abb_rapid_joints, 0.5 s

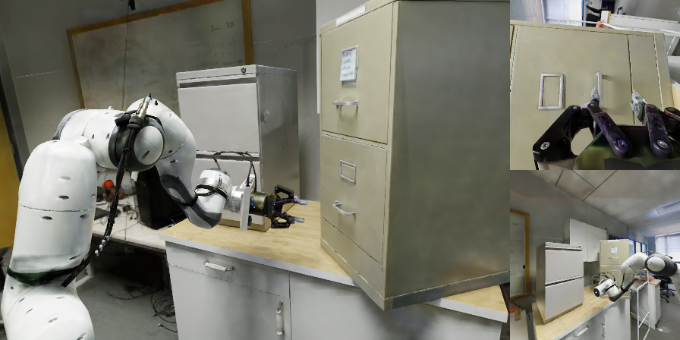R joints -13 16 19 -117 -96 99 38, 638 -192 219, 28 -95 -13, -9 11 -99, 47. Camera -181 -571 569, 81 54 -23, 54 -84 -6
MoveAbsJ [-13.2,16.4,19.2,-116.6,-95.7,99.1,37.8], vmax, fine, tool0;
g_MoveTo 47.2;

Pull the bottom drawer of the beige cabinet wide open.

MoveAbsJ [-12.2,23.1,17.1,-111.1,-104.5,95.1,42.3], vmax, fine, tool0;
g_MoveTo 47.9;
